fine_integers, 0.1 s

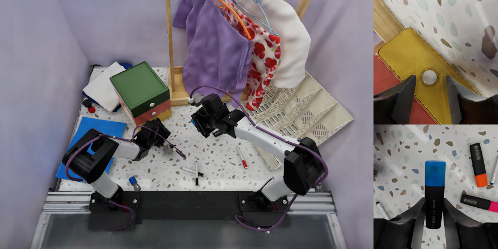R 289 -48 135, 47 44 -76, 67 -74 -1, 27. L 350 156 44, 73 -28 -62, -40 56 -73, 46. Camera -167 11 968, 49 0 -87, 0 -100 0
28876,-4822,13517,-25477,-9833,-9298,2663,35030,15609,4447,-9481,21815,-8046,4595

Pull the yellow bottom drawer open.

29888,-5996,14760,-25825,-8473,-10255,0,35417,15440,4443,-9375,21785,-8243,4560
